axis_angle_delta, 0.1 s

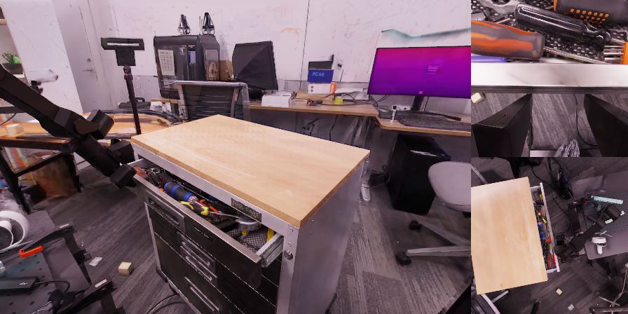R 341 225 -77, 51 6 -86, 14 -99 1, 43. Camera 198 -474 292, 58 70 -41, 77 -64 -1

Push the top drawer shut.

position: 4.5 0.6 0.2; rotation: 0.10 -1.00 0.02 3.6; gripper: 4.3
